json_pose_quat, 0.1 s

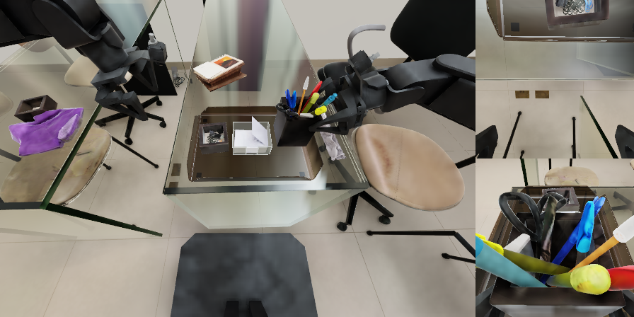R 504 -148 119, -3 90 -44, 100 3 -1, 78. L 530 236 139, 1 -21 -98, -100 -2 0, 99. Base. Camera 222 24 396, 50 0 -86, 0 -100 0
{"right": {"position": [0.504, -0.148, 0.119], "rotation": [0.382, -0.593, -0.606, -0.368], "gripper": 0.078}, "left": {"position": [0.530, 0.236, 0.139], "rotation": [0.074, 0.711, -0.695, 0.076], "gripper": 0.099}, "base": [0.000, 0.000, 0.000]}

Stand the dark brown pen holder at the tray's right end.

{"right": {"position": [0.504, -0.149, 0.119], "rotation": [0.383, -0.592, -0.606, -0.369], "gripper": 0.036}, "left": {"rotation": [0.074, 0.710, -0.696, 0.076], "gripper": 0.100}}
